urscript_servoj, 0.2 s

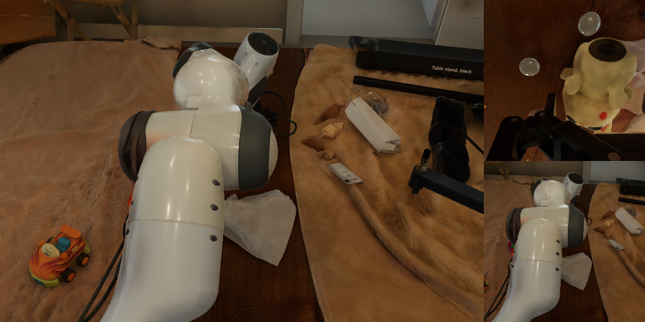R joints -23 61 -2 -65 31 140 -39, 782 -301 36, 40 16 -90, 7 98 20, 89. Camera -206 -37 892, 68 -21 -70, -31 -95 -2
servoj([-0.4053, 1.0655, -0.0372, -1.1370, 0.5488, 2.4518, -0.6731])
rq_move(1)

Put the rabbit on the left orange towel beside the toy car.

servoj([-0.4293, 1.1360, -0.0033, -1.0511, 0.5679, 2.4690, -0.7218])
